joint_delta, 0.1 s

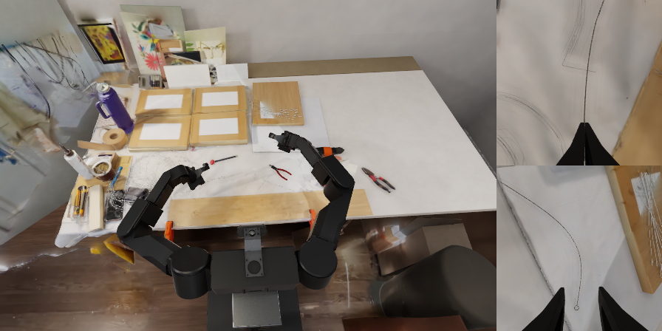R joints -78 29 78 -53 -37 32 37, 693 -203 103, 64 19 -74, 75 -39 54, 29. L joints 54 -48 -52 85 70 -37 -69, 485 222 68, 21 -43 -88, -91 -41 -1, 0. Camera -182 20 1208, 55 -2 -83, -6 -100 -1

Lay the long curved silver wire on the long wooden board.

R500500500500500500500501 L489464497522514441510499
